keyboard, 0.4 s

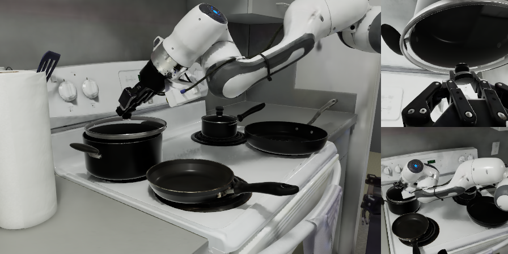R -173 167 849, -65 69 32, -44 0 -90, 34. Camera 335, 0 24 97, 100 0 0

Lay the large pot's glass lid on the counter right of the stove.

> x34
